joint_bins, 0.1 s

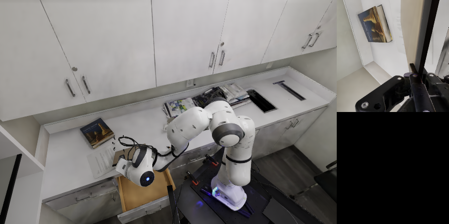R joints 39 11 12 -128 -94 144 51, 469 439 249, 79 7 -61, -60 26 -75, 6. Camera -100 558 1185, 53 -47 -71, -67 -75 0

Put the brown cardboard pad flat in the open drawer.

129 125 130 126 139 130 123 0
